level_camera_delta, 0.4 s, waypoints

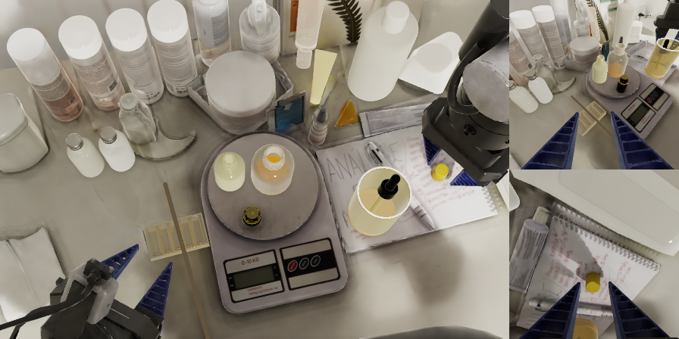R 259 855 288, 0 100 0, 69 0 -72, 39. L -120 751 143, 43 42 80, 88 0 -47, 44. Camera 885, 0 95 32, 100 0 0

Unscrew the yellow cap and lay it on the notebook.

R506417503500500500501 L500500500500500500501
